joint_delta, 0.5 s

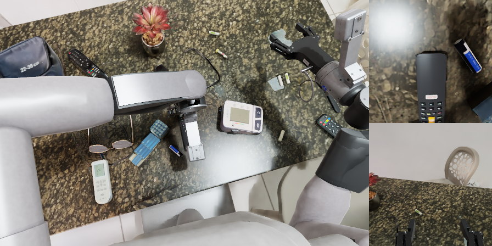R joints -5 10 35 -125 -1 47 49, 464 -331 237, 93 23 -27, 24 -97 -1, 70. L joints -96 3 122 -87 5 -4 -58, 384 -47 21, 18 0 -98, 0 100 1, 58. Camera 146 3 748, 27 -6 -96, -21 -98 0

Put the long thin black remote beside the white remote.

L519510485501521499490459
